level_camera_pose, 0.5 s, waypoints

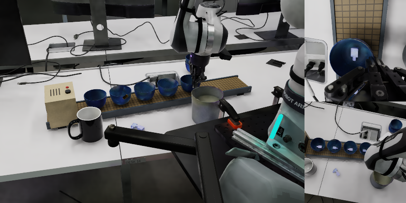R 171 587 1044, -6 98 17, 29 18 -94, 4. Camera 667, 0 54 84, 100 0 0
R543647511494598517529518406004

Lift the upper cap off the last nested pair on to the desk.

R543646511494599516530517406025
